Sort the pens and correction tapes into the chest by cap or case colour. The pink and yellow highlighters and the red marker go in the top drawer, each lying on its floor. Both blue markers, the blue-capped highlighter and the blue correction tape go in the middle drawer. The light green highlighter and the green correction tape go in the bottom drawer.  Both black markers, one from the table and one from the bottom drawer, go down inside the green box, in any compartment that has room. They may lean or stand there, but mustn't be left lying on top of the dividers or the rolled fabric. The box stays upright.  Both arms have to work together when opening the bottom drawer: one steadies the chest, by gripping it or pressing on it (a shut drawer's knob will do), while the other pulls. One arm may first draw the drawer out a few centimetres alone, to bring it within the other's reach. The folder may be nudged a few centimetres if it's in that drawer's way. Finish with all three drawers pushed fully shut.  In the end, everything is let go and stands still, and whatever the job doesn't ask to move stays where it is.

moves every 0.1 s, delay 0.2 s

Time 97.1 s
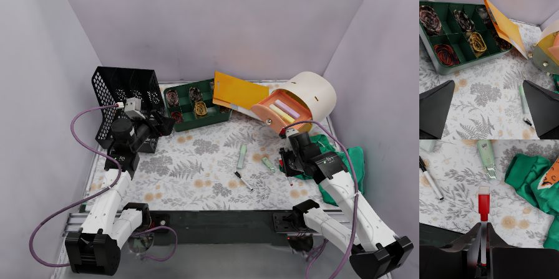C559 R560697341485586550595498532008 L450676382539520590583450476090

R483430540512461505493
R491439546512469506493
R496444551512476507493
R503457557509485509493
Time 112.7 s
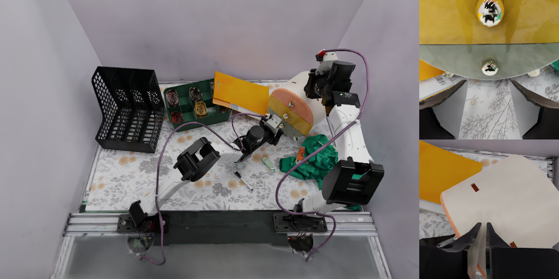C559 R586670409494548588600499508008 L574722402575508565566499425056

R501517501501500500500 L509502509499500501500
R501526499497500500500 L508500508500500500500
R500526498496500500500 L504501506
R500526497494500501500 L502502504
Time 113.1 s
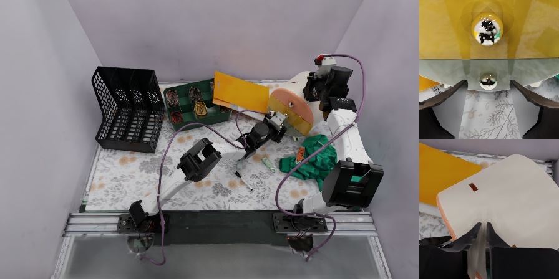C559 R586671410494543590600498508008 L578722405575507565566499425056

R500526497493500501500 L500502503
R500526497492500501500 L499502502
R500526497492500501500 L499502502
R500526497491500501500 L499502502
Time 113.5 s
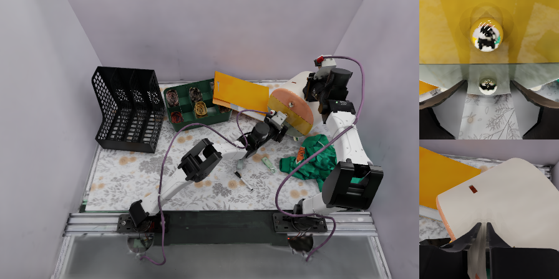C559 R586671410494540591600497507008 L578722405575507565566499425056

R500526496491500501500 L499502502
R500525496491500501500 L499502502
R500525496491500501500 L499502502
R500525496491500501500 L499502502
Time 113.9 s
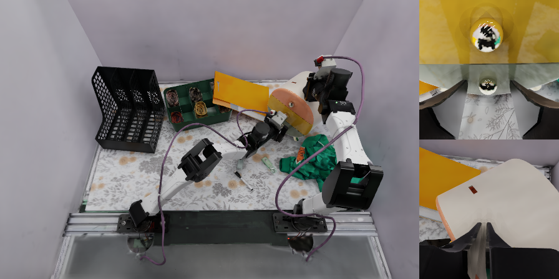C559 R586671410494540591600497507008 L578722405575507565566499425056

R500525496491500501500 L499502502
R500524496492500501500 L499502502500500500460
R500524496491500501500 L499502501500500500460
R500524496491500501500 L499501501500500500468
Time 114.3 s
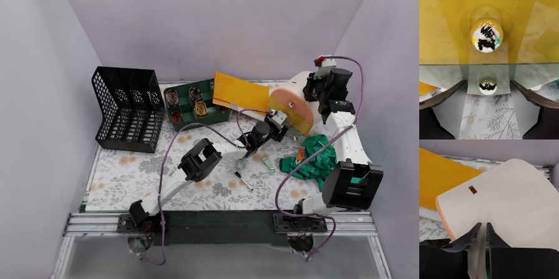C559 R586671411494540592600497507008 L578722405576508565565499424045

R500525495491500501500 L499499501500500500488
R500525495491500501500 L499499501500499500488
R500524495491500501500 L499499501500499500488
R500525495491500501500 L495495497501499498490
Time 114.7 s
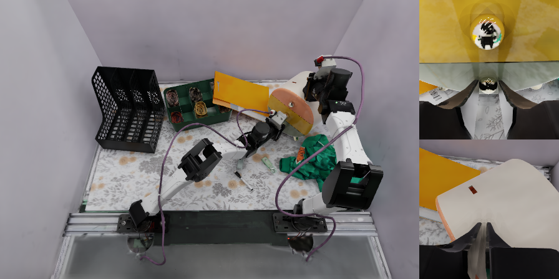C559 R586671411494540592600497507008 L578722405576508565565499424025

R500524495491500501500 L491492493502499497490
R500525495491500501500 L486492489502500497490
R500525495491500501500 L482491486
R500525495491500501500 L479491483
R500525495491500501500 L477490481501499498490
R500524495491500501500 L473490478
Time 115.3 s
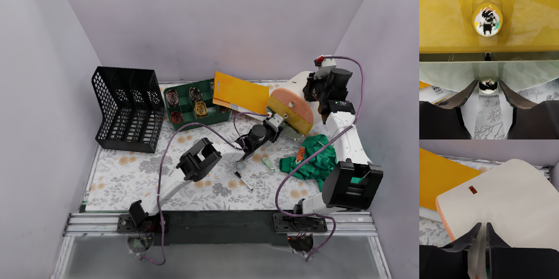C559 R586671411494540592600497507008 L574722402576505564565498424025

R500524495491500501500 L471490475
R500525495491500501500 L469490474
R500525495491500501500 L468491473
R500524495491501501500 L468492473500498500490
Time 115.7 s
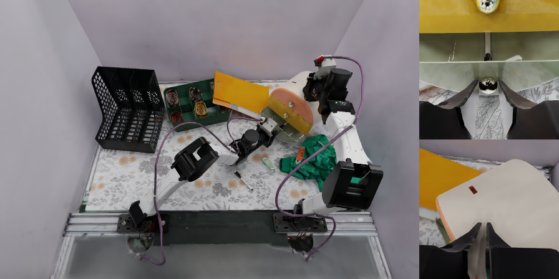C559 R586671411494540592600497508008 L566722396577505564564498423025

R500525495491501501500 L468494472
R500525495491501501500 L471498475499498502490
R500525495491501501500 L475501478498498503490
R500525495491501501500 L483501485498498503490
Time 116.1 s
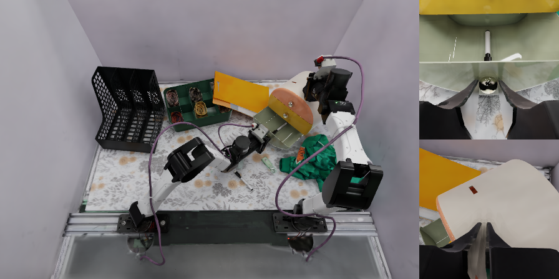C559 R586671411494539592600497508008 L557722389577505564564498423025

R500524495491501501500 L489501490498498503490
R500524495491501501500 L493501492498498502490
R500524495491501501500 L494501493498498502490
R500524495491501501500 L494501493498498502490
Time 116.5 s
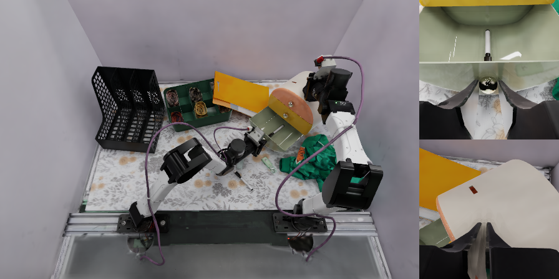C559 R586671411494539592600497508008 L555722387577506564564498423025

R500525495491501501500 L494501493499498502490
R500525495491501501500 L495501495499498502490
R500525495491501501500 L496501498
R500525495491501501500 L497501501
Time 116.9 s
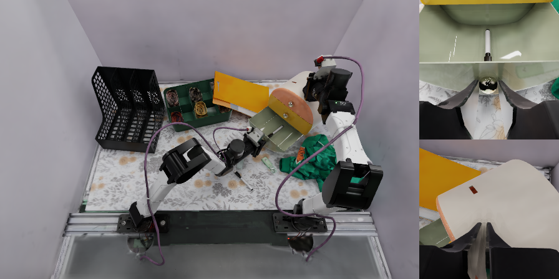C559 R586671411494539592600497508008 L553722386577507564564498423025

R500525495491501501500 L498501501
R500524495491501501500 L498500501
R500524495491501501500 L498501502
R500525495491501501500 L498500502
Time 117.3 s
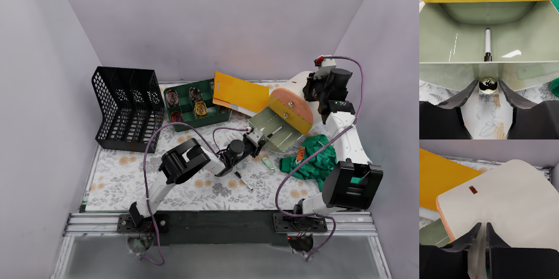C559 R586671411494539592600497508008 L553722385576508564565499424025

R500525495491501501500
R500525495491501501500
R500525495491501501500
R500525495491501501500 L500500500500500500521
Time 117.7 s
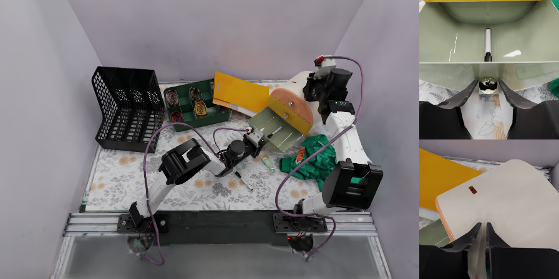C559 R586671411494539592600497508008 L553722385576508565565499424025

R500525495491501501500 L500501500500500500521
R500525495491500501500 L501500500500501500519
R500525495491501501500 L506493497501504498500
R500524495491501501500 L508490497502505497500
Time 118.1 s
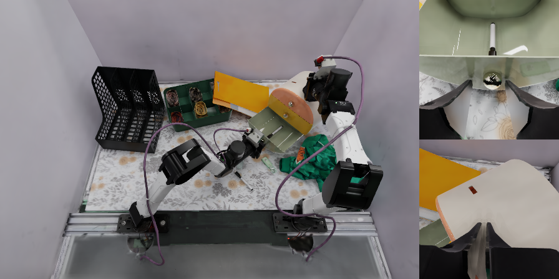C559 R586671411494539592600497508008 L551725386573511568568499427045

R500525495491501501500 L507490497502504496500
R500525495491501501500 L507490498502504497500
R500524495491500501500 L488494486497504503500
R500525495491500501500 L469497475492504510500
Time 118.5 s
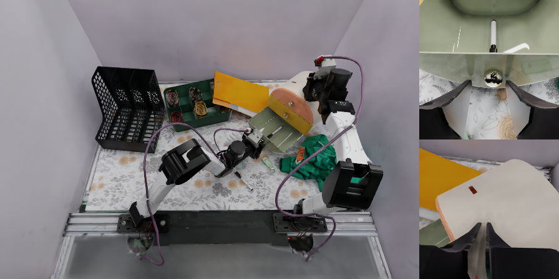C559 R586671411494539592600497508008 L551725385573511567567499426045

R499518489487501502508 L437496468484503519500
R498511483482501502508 L418493469478502525500
R498494484483500502516 L407487474477499524500
R497477484486499502511 L403491475477497523500
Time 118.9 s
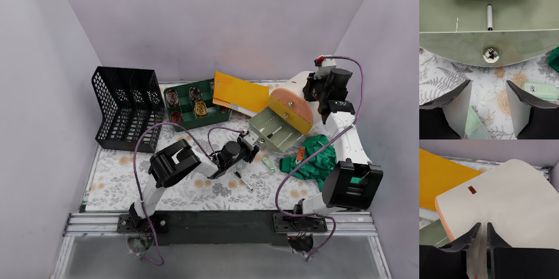C559 R587671411496541591600497506014 L538721378574525563565500424045

R497459492495499501515 L403501470477495522500
R499441502505499500508 L404508466476494521500
R499443506510499499505 L405508464478492518500
R499454506511499499500 L405505464479490516500
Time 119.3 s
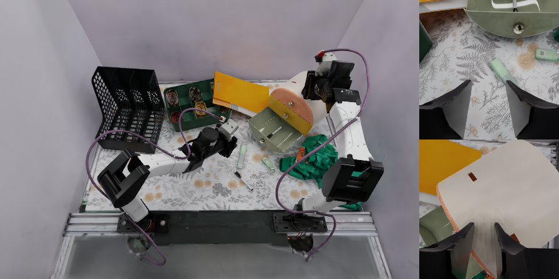C559 R586668408495555583600501506032 L511706374566541563569499428045

R498469503509499499500 L406503463482488514500
R499473503508499499500 L407501464484486512500
R499471505509499499500 L409501463488483511500
R499471506510499499500 L412500464491482510500
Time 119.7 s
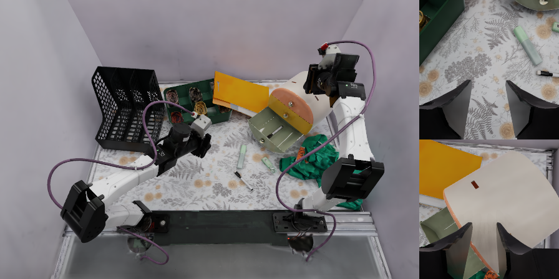C559 R586664408495554584600500506032 L483696368555550567579497438045

R499471506510499499500 L429497471496483506500
R499476505508499499500 L443494481499485504500
R499481504507499499500 L467504489497490504500
R499486503505499500500 L483513495495494505500
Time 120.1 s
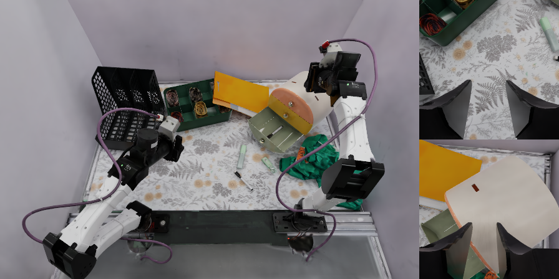C559 R586660409495551586600500506032 L459685361542545579588499453045

R499492501503499500500 L493517498493498505500
R499496499 L495514500494498504500
R500497498 L496513500495498504500
R500497498 L497512500495498503500
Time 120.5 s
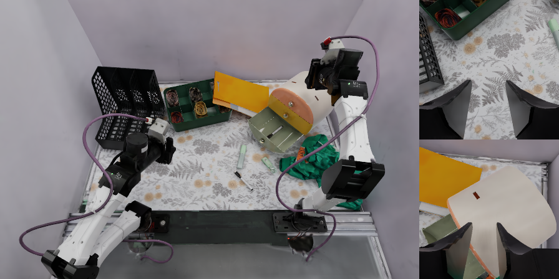C559 R586657410494548588600499507032 L455686360539546580590499456045

R500498498 L497511501496499503500
R500498498 L497508501497499502500
R500499498 L499504501
L499502500
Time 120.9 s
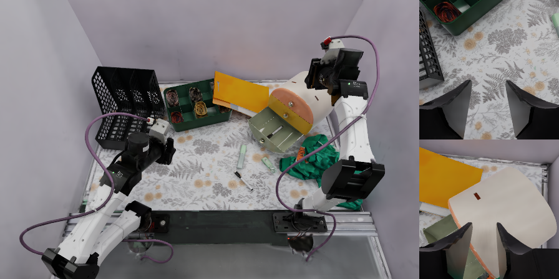C559 R586657410494547588600499507032 L455688359538550578590500457045

hold
hold
R500502500
R500502500
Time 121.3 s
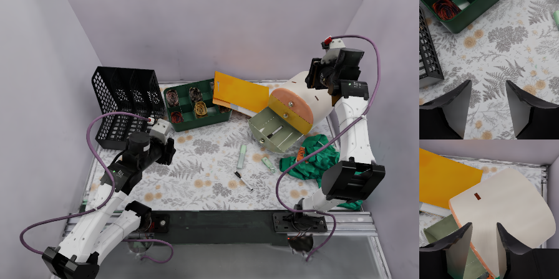C559 R586656409494547588600499507032 L455689360537550578590500457045

R500502500
R501502500
R501502500
R501502500
R500502500
R500502500
R500502500
R500502500
R500502500
R500502500
R501502500
R489513487492488488500
R477525473484477476500
R464528465481466469500
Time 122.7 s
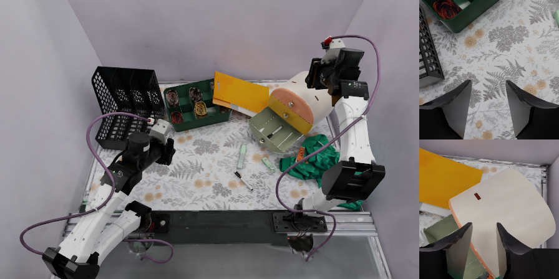C559 R586656409494547588600497508032 L455689359537551578590500457045

R454529462480459466500
R457532464481456467500
R461536467482456468500
R467544472481455470500
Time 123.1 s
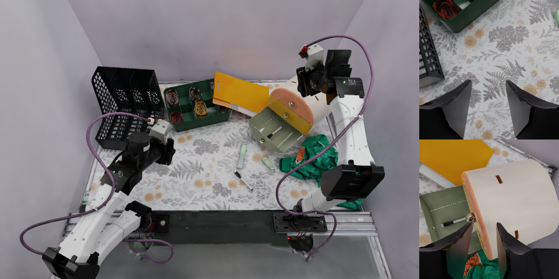C559 R573660400482562576586472543032 L455689359537551578590500457045

R470548475480455470500
R475551480480454471500
R479554482480454472500
R486558483480454473500
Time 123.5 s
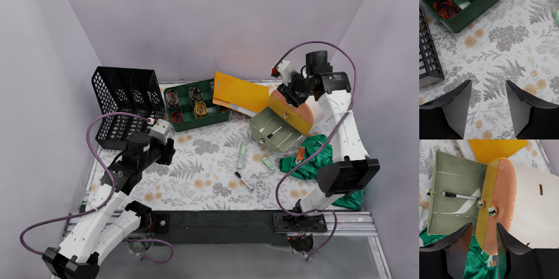C559 R563670394474579555550462578032 L455689359537550578590500457045

R491559484480454473500
R494560486479453475500
R496562487478452477500
R499564488476452481500
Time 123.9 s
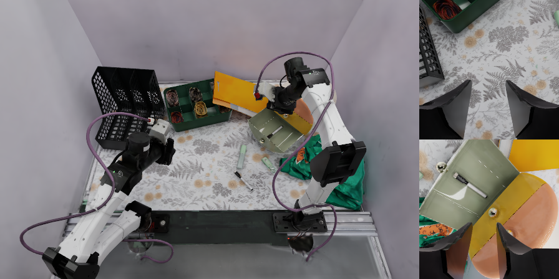C559 R559685392476593529503471596032 L455689360537550578590500457045

R503566488475454485500
R505559488477464490500
R506553489479474493500
R505533488485484495500
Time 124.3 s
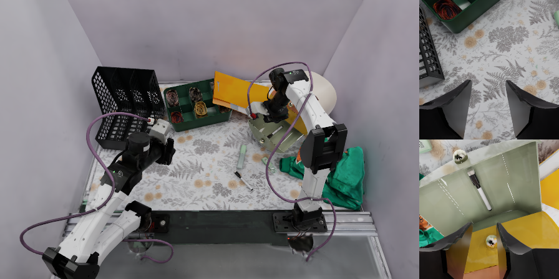C559 R558704393484599502460492592032 L455689360537550578590500457045

R505518488489491497500
R505507487492495498500
R505503486493498498500
R504505485492499498500
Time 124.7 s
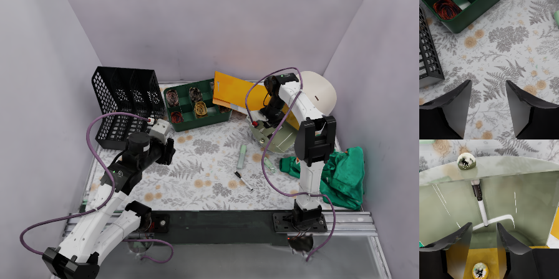C559 R558711393486599493449499586032 L455689360537550578590500457045

R503505485492499497500
R504505486493500498500
R503504490494500498500
R503504494496500499500
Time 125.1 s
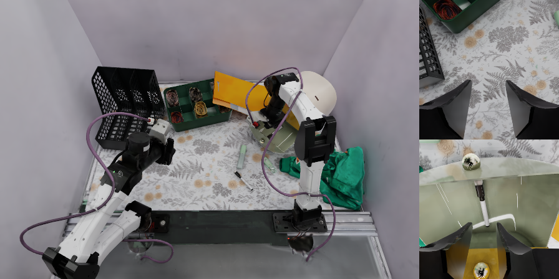C559 R558711391487599490448502585032 L455689360537550578590500457045

R501504496
R500502499
hold
hold
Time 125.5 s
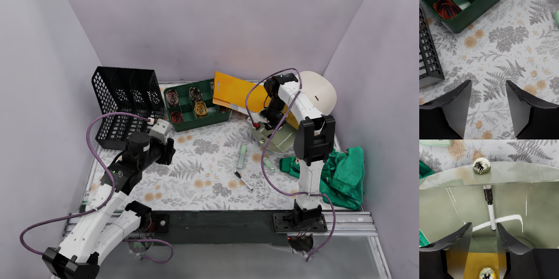C559 R559712390488598486448506585032 L455689360537550578590500457045

R500510508503501501500
R500520515506501501500
R501531515505501501500
R502537514504501501500
R503534511503501501500
R504532509502501501500
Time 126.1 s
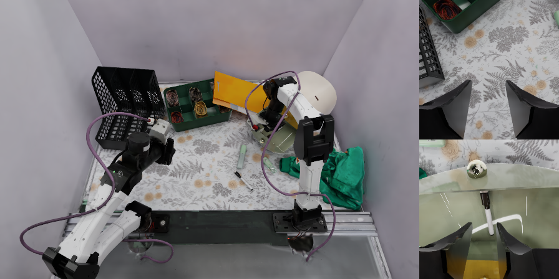C559 R559718391488598487448505585032 L455689360537550578590500457045

R504526506
R503521505501501501500
R502515503
R502511502500501500500
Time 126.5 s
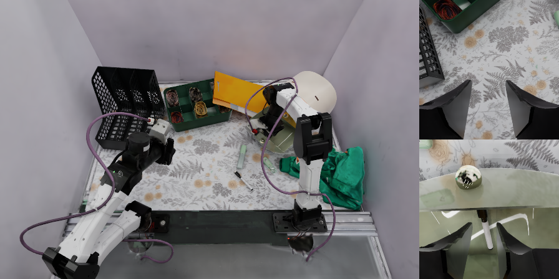C559 R560726391488598487448505585032 L455689360537550578590500457045

R501508501
R501507501
R501506501
R501506501
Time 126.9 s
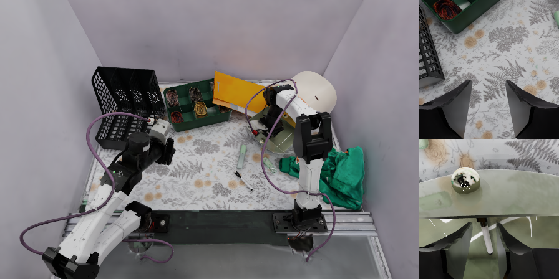C559 R560727391488598486449506586032 L455689360537550578590500457045

R501505501
R501505501
R501505501
R501504501
R501502501
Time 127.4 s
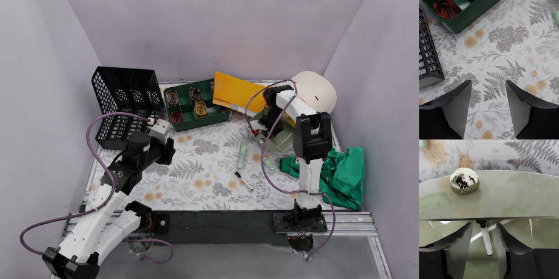C559 R560728392488598487449505586032 L455689360537550578590500457045

hold
hold
R500500500500500500468
R500500500500500500468
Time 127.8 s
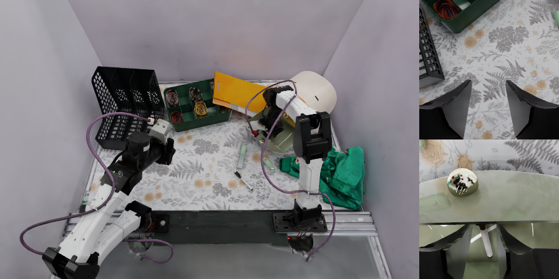C559 R561729392488598487449505586032 L455689360537550578590500457045

R500500500500500500480
R500500499500500500491
R500500499500500500491
R500500499500500500491
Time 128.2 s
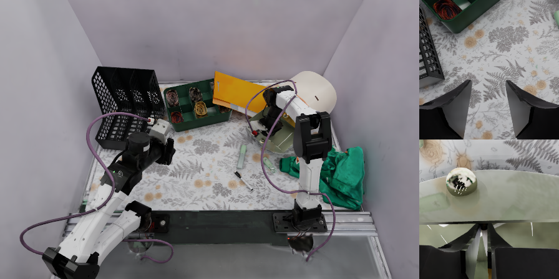C559 R561729392488598487449505586010 L455689360537550578590500457045

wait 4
R498494503503517500491
R496488507507534500491
R494482508509544501491
R491476510511547503491
R488471511512547505491
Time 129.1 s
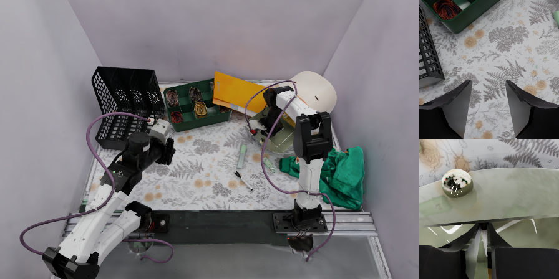C559 R561729391488599490467505594010 L455689360537550578590500457045

R486466512514547507491
R483459509515545508491
R480454506516543509491
R479446500519536509491
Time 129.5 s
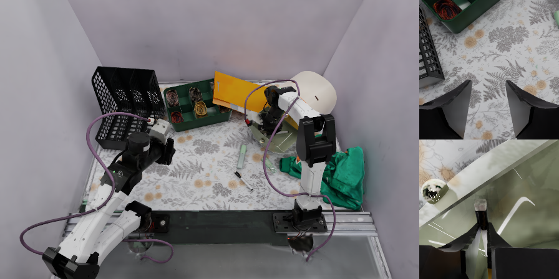C559 R561724392486599504509497600010 L455689360537550578590500457045

R479440494521530509491
R476440496522526509491
R470440503524523510491
R453450521524519512491
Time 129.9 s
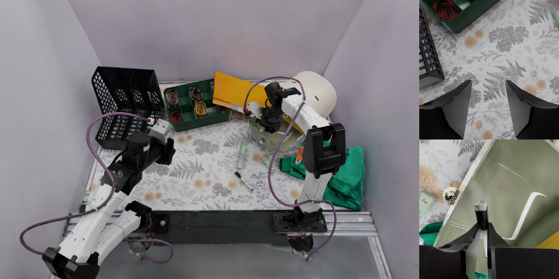C559 R556712388485596522538485591010 L455689360537550578590500457045

R439460534524516514491
R423464546524515516491
R413461556526515519491
R407458562528517523491
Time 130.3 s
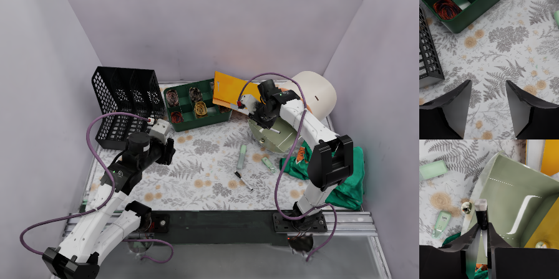C559 R541703390482590540551474582010 L455689360537550578590500457045

R405458561528518526491
R406454558528520530491
R404450557528521533491
R403445556529522538491
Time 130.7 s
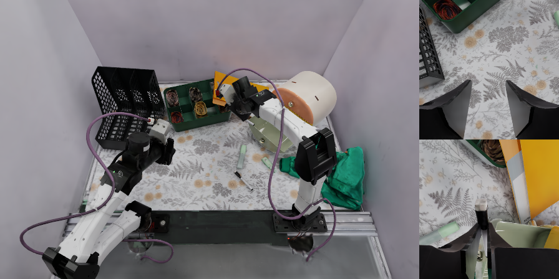C559 R515699403474578557564469570010 L455689360537550578590500457045

R403441554529522542491
R404445552528521546491
R406449549527520548491
R418461541524516544491
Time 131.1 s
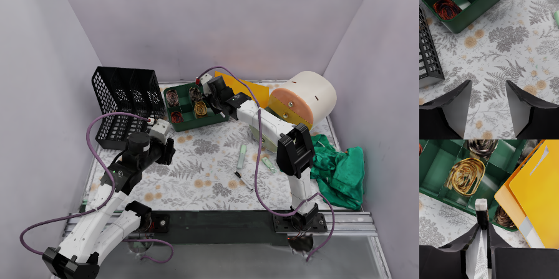C559 R488695415467557575582477553010 L455689360537550578590500457045

R429472532521513539492
R451485519517508530492
R467491512515505524492
R481497506512504518492
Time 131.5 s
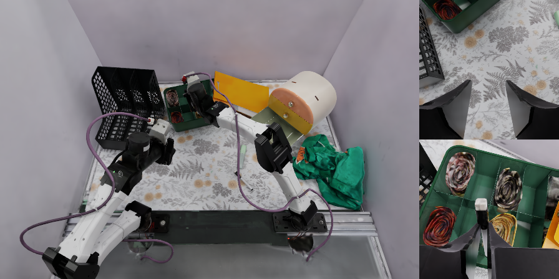C559 R468701424464538585591494541010 L455689360537550578590500457045

R490508502510503513492
R493519498506502508492
R494527495504501505492
R492511497504501505492
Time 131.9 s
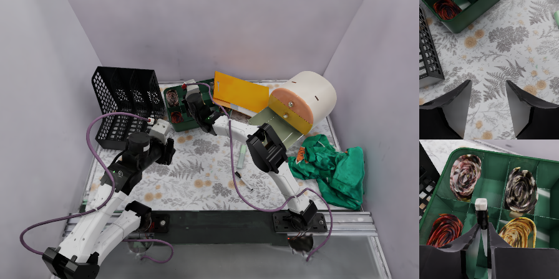C559 R467711423463533587592498539010 L455689360537550578590500457045

R490494501506501507492
R489481504507501507492
R490482503506501507492
R490482503506501507492
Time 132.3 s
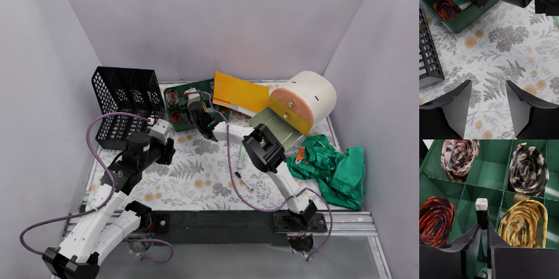C559 R467718422464535586592497540010 L455689360537550578590500457045

R490482503506501507492
R491484503505501506492
R492487502504501505492
R495490502503501503492
